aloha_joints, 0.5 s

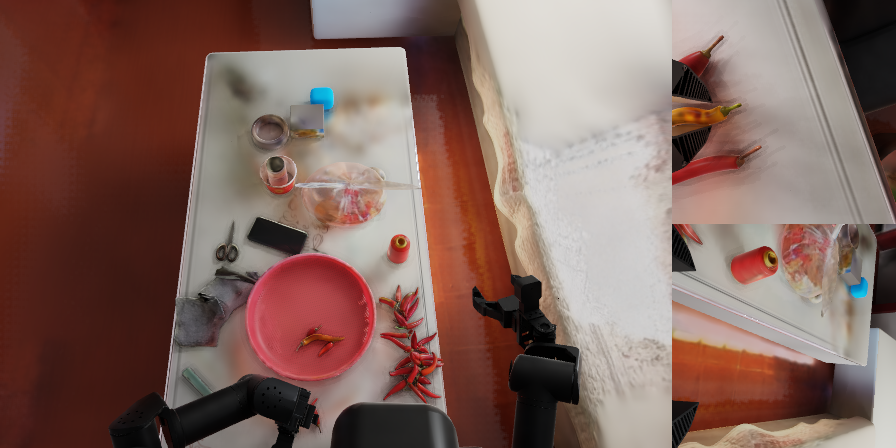R joints 7 -8 -16 -116 10 46 40, 480 -328 213, 79 23 -57, 27 -96 -1, 94. L joints -29 48 -78 -105 -79 -40 -57, 200 159 17, 5 -1 -100, 34 94 1, 18. Camera 68 58 1440, 43 -1 -90, -3 -100 -1
[-0.501, 0.829, -1.359, -1.832, -1.384, -0.695, -1.003, 0.20, 0.129, -0.137, -0.286, -2.032, 0.181, 0.809, 0.704, 1.00]

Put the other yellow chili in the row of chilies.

[-0.508, 0.860, -1.346, -1.896, -1.333, -0.701, -1.055, 0.21, 0.129, -0.137, -0.286, -2.032, 0.181, 0.809, 0.704, 1.00]
